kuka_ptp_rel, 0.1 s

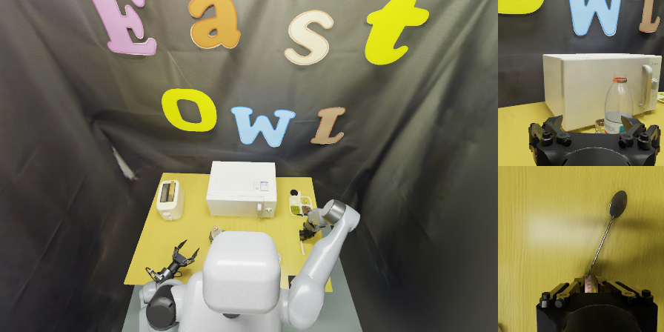R joints 44 56 -148 80 142 -28 -12, 414 -385 11, -8 11 -99, 7 -99 -12, 17. L joints 105 -81 -62 -111 -19 -11 52, 310 274 178, 87 -47 -13, -48 -88 1, 89. Camera -72 -51 1382, 62 2 -78, 3 -100 0

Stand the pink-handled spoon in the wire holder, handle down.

R: PTP_REL {A1 0.05, A2 -0.01, A3 -0.02, A4 0.00, A5 0.00, A6 0.00, A7 0.02}
R: GRIP(1.1)
L: PTP_REL {A1 0.16, A2 1.45, A3 2.61, A4 1.38, A5 -0.56, A6 -3.16, A7 -1.58}
